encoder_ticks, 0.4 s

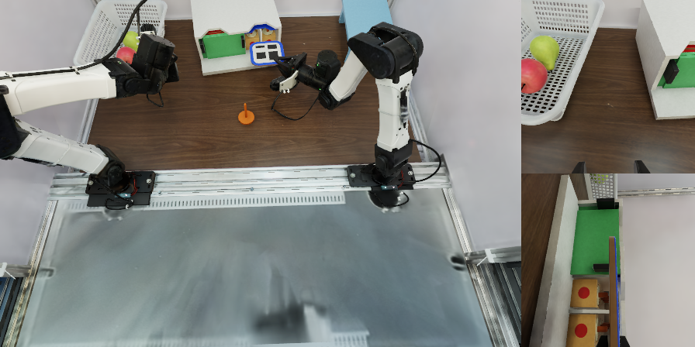R joints 30 123 42 78 -22 -88, 392 -99 100, 61 79 -5, 6 2 100, 5. L joints -44 73 44 -15 -43 -32, 317 255 171, 85 12 -51, 13 -99 -2, 30. Camera -291 -23 746, 39 -1 -92, -3 -100 0
2391,3444,2523,2941,1801,1041,5,1543,2880,2549,1879,1556,1684,30

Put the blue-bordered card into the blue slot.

2382,3482,2560,2961,1781,1035,0,1543,2880,2549,1879,1556,1684,30
